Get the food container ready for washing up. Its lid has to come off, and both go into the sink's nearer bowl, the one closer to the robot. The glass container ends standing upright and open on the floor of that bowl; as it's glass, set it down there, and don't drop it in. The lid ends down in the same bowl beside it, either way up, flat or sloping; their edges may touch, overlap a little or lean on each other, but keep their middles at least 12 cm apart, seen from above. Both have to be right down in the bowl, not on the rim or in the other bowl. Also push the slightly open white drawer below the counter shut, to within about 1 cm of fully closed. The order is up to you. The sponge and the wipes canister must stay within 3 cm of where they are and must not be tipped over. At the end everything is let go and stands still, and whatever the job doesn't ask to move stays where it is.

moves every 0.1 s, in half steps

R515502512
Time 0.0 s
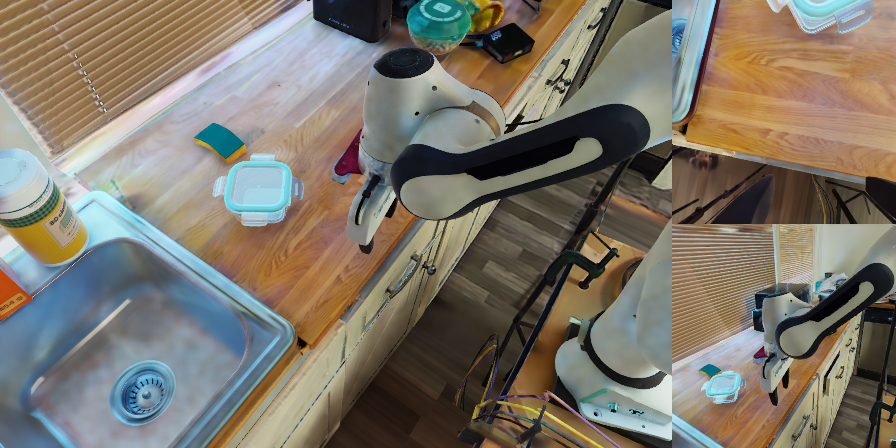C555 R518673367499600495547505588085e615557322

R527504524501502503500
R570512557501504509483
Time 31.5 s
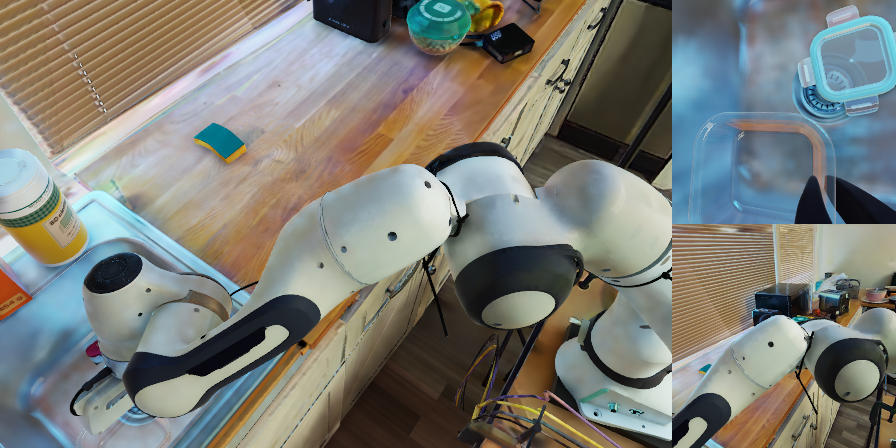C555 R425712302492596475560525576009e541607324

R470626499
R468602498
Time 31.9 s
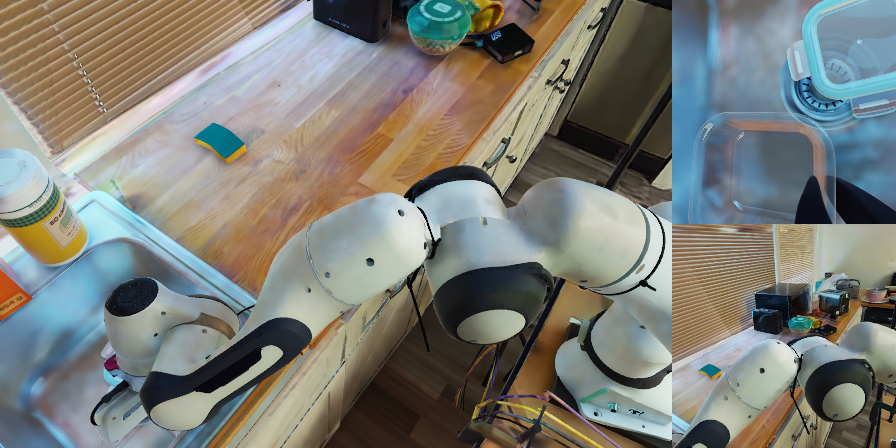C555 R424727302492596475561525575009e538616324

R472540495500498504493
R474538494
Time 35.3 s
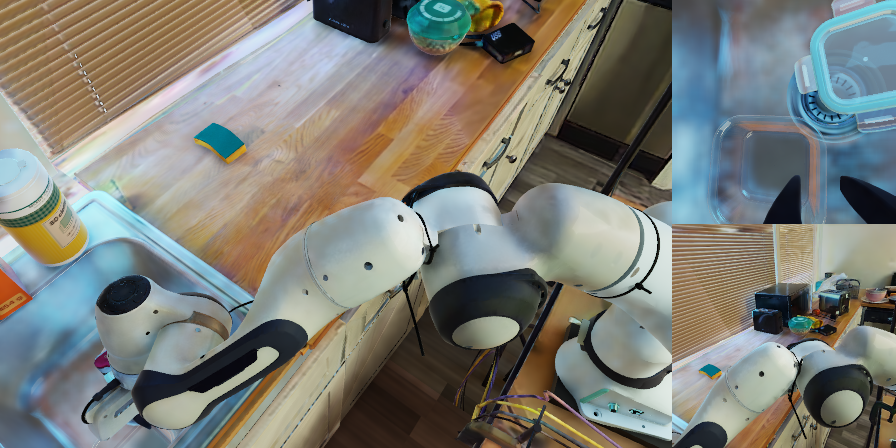C555 R421722304490597477559525577043e538616324

R537340521527500487523
R542338514534502483529
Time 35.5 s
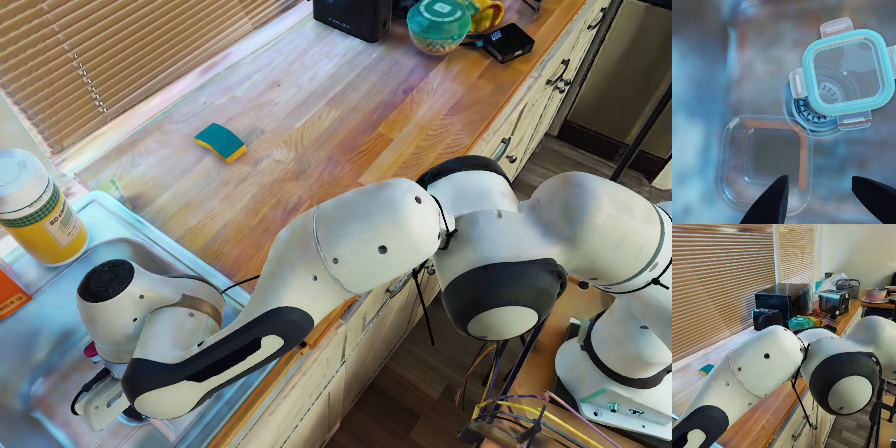C555 R423710307494598483558517579064e540609323

R541344505536504484519
R530384499530504488516
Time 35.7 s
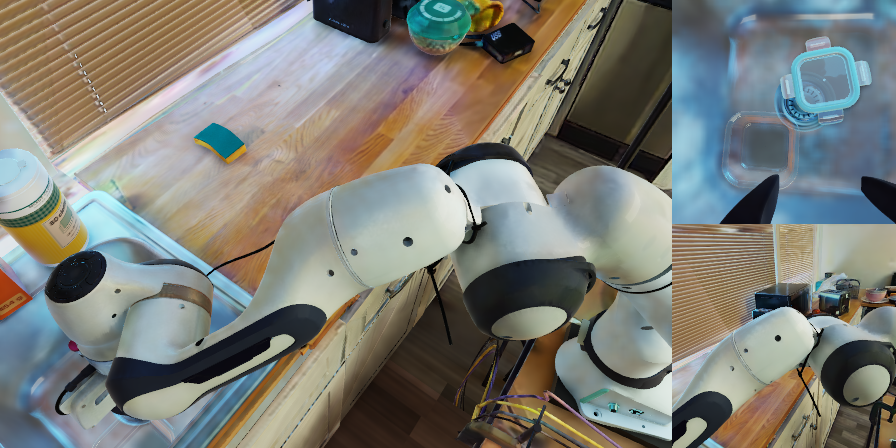C555 R426697307498600492559507581079e543602320

R520422497523504492508
R507466498514504497500
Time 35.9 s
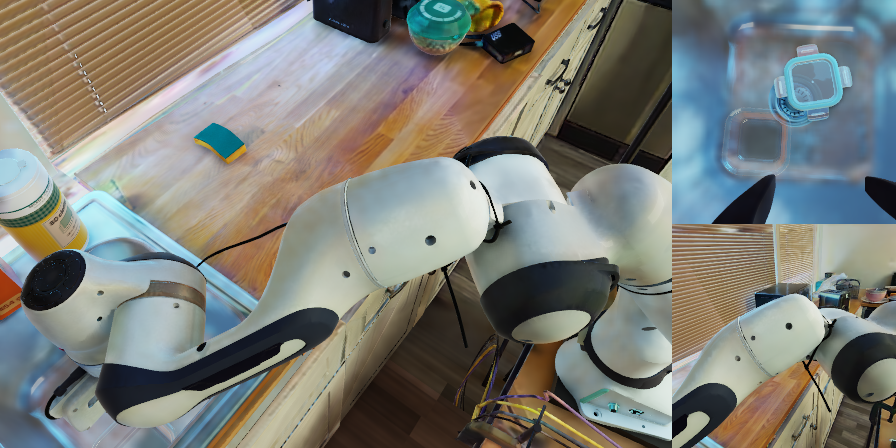C555 R429690307501600498558501581084e545599318

R497496501507504498500
R494510500504506501500
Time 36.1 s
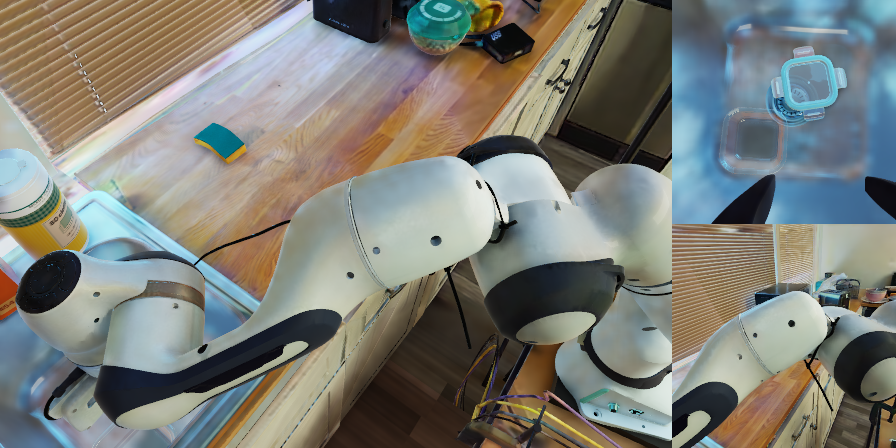C555 R429689308501600499558500581084e546598318

R492510499
R490510494
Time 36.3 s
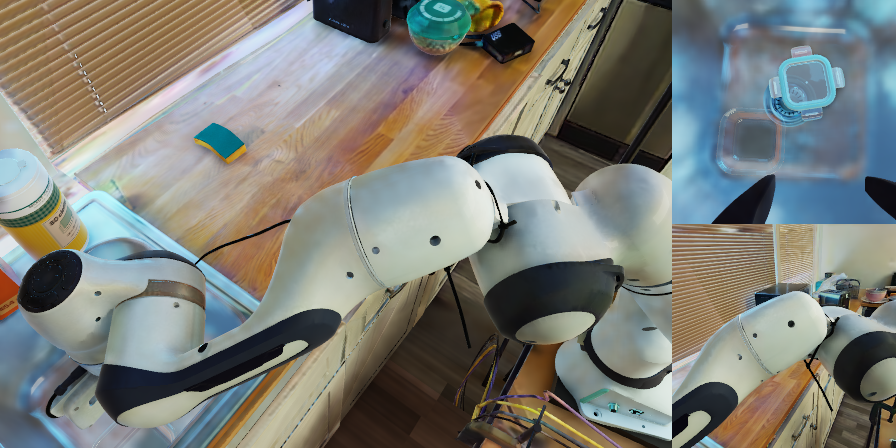C555 R430689308501600500559499581084e546598318

R488508491
R488506491
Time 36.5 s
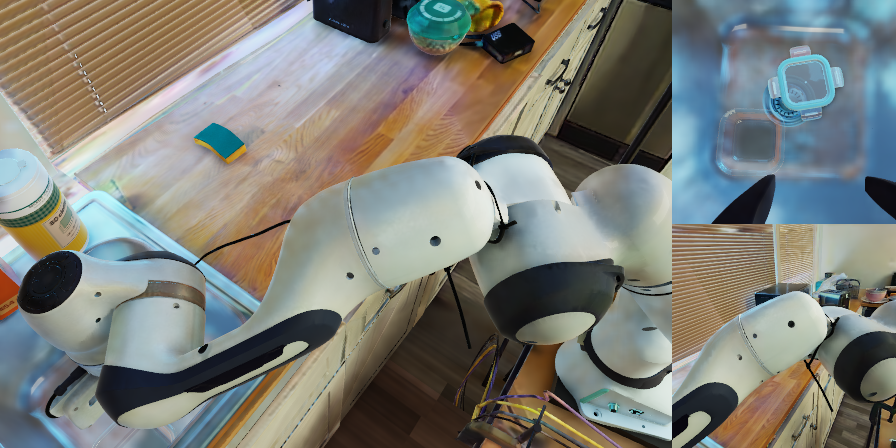C555 R430689308501600500560499580084e546598318

R488506491
R489506496
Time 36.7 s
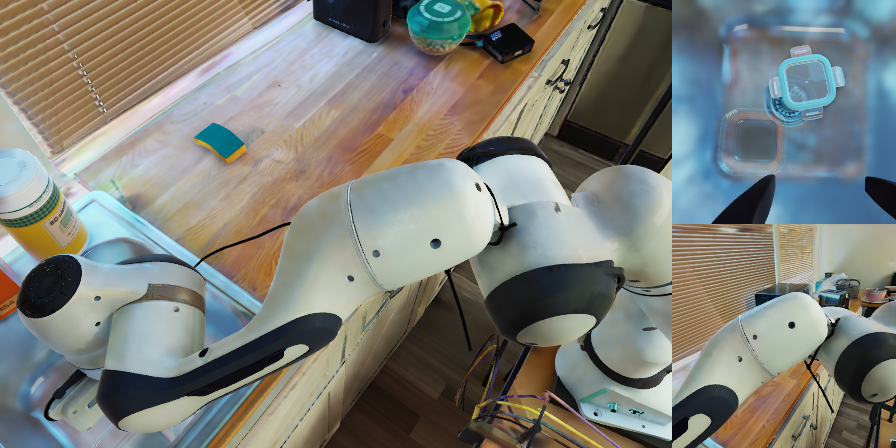C555 R429690307501600500560499580084e546598317

R490506498
R491502501
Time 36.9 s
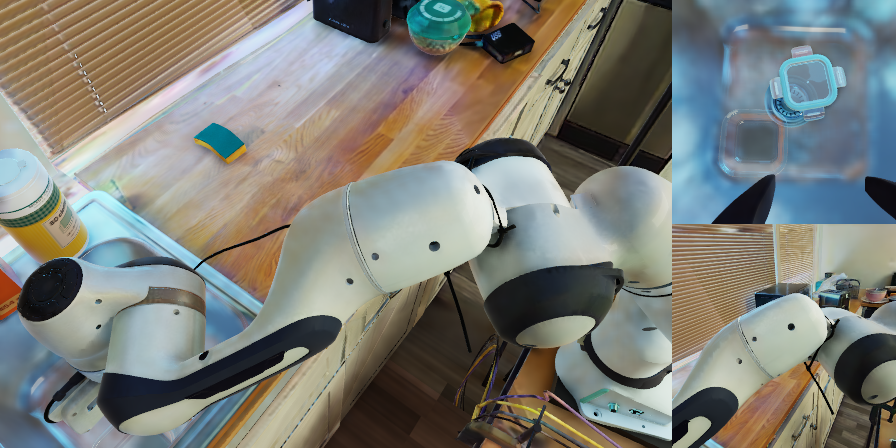C555 R429690307501600500560499580084e546598317

R493500502
R493498502
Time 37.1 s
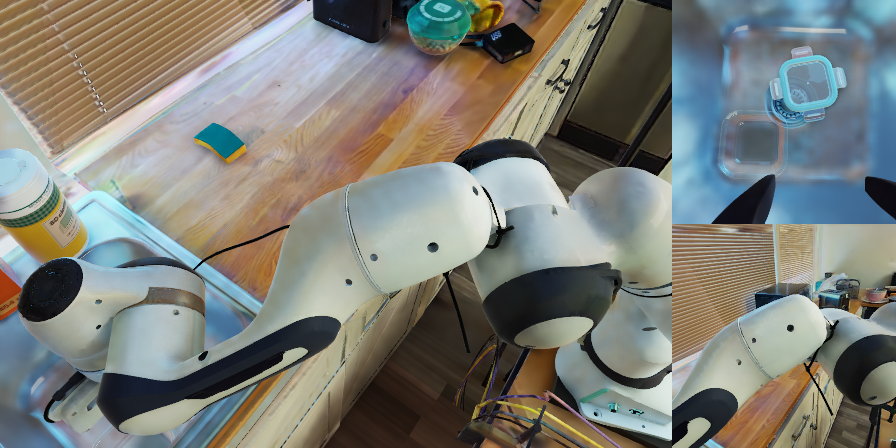C555 R429690307500600500561500580084e545599317

R496496500
hold
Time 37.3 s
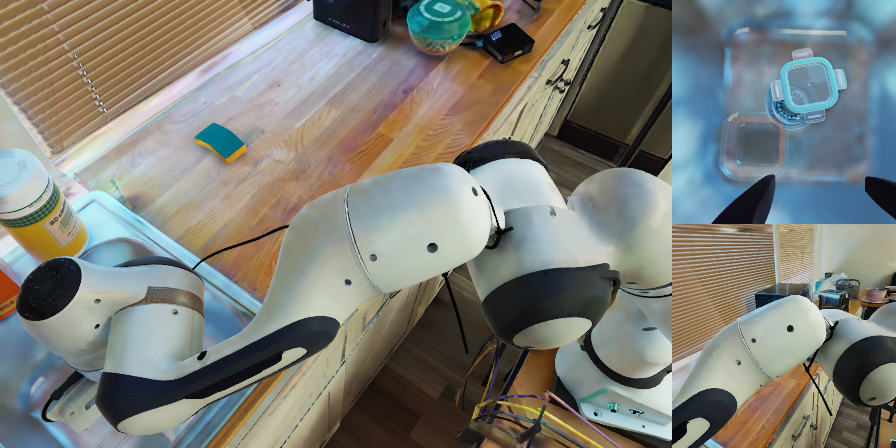C555 R428690307500600500561500580084e545599317

hold
hold
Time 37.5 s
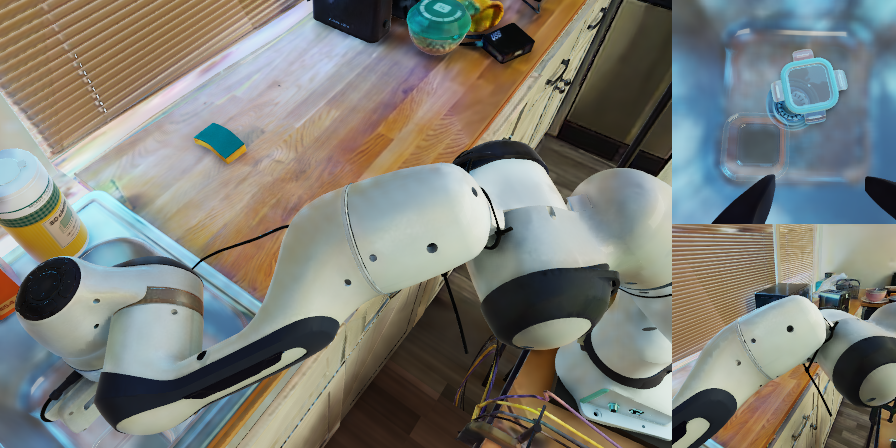C555 R428690307500600500561500580084e545599317

hold
R504500500
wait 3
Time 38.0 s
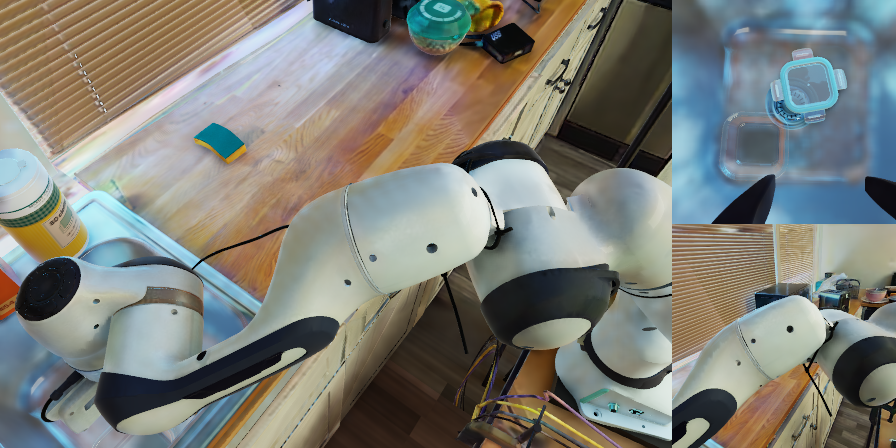C555 R428690307500600500561500580084e545599317

hold
hold
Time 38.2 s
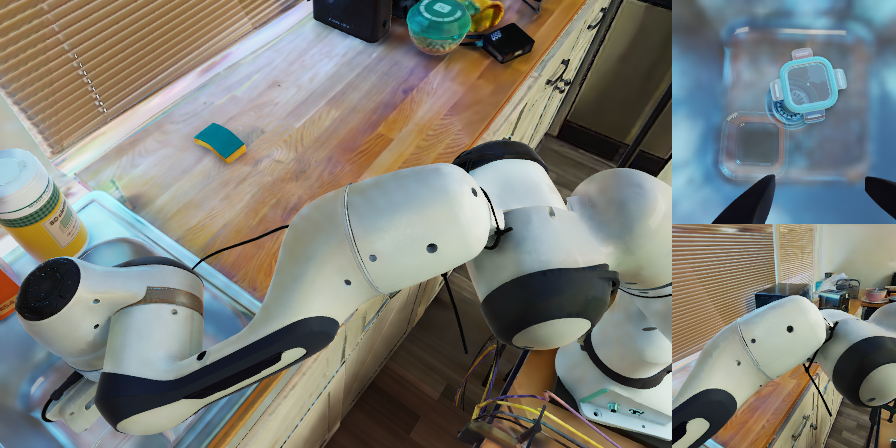C555 R428690307500600500561500580084e545599317

hold
hold
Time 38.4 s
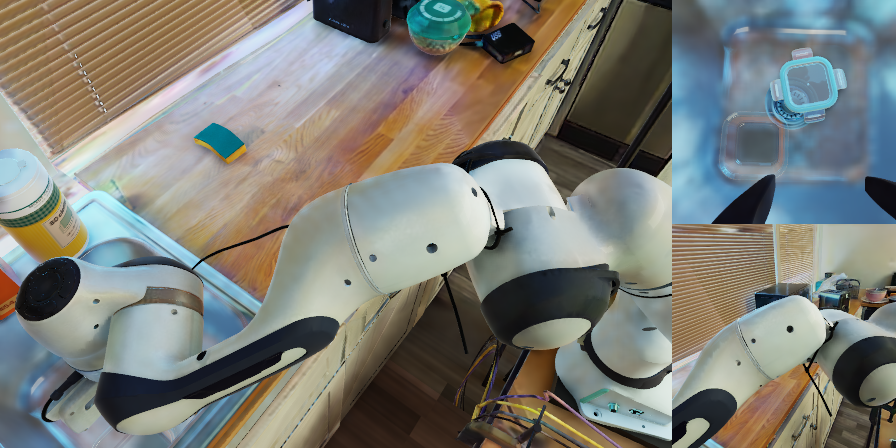C555 R428690307500600500561500580084e545599317

hold
hold
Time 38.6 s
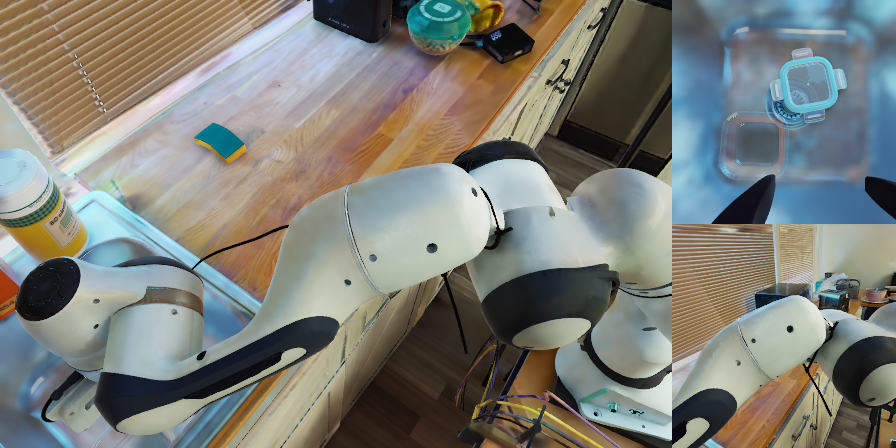C555 R428690307500600500561500580084e545599317

hold
hold
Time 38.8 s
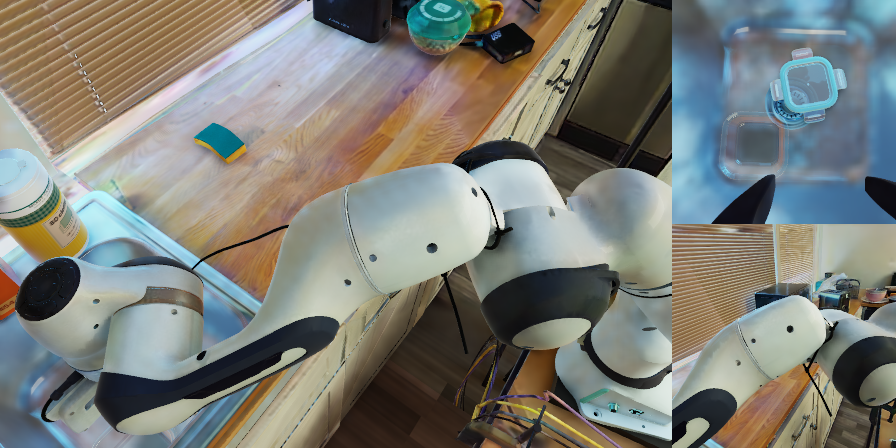C555 R428690307500600500561500580084e545599317

hold
hold
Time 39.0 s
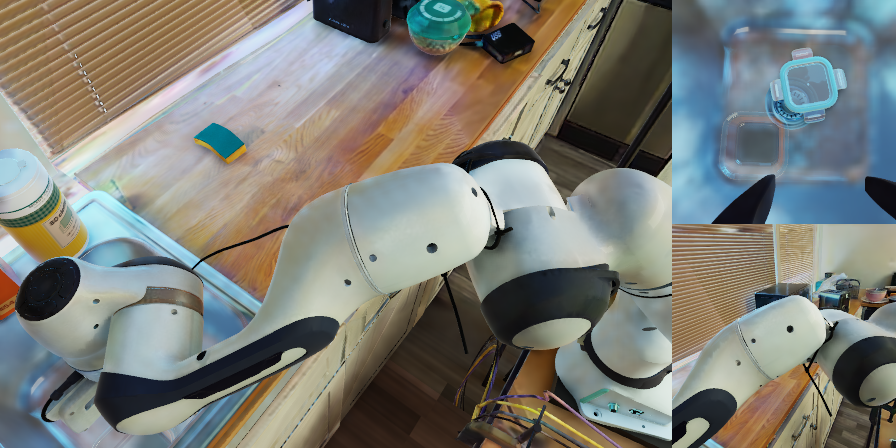C555 R428690307500600500561500580084e545599317

hold
hold
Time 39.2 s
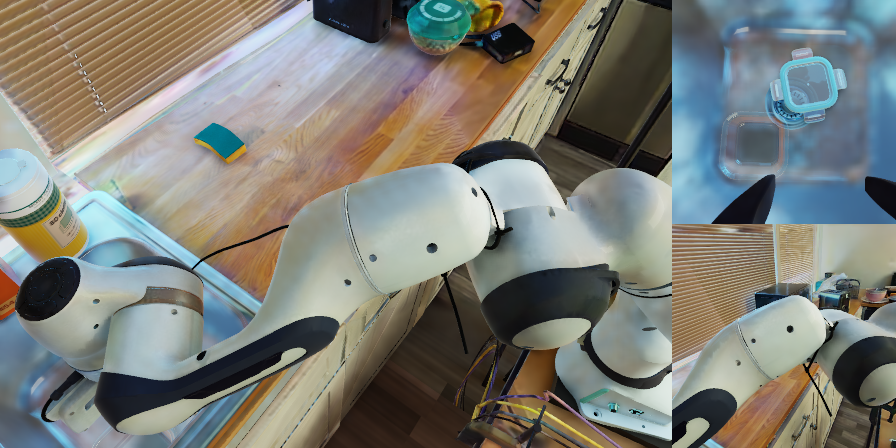C555 R428690307500600500561500580084e545599317

done
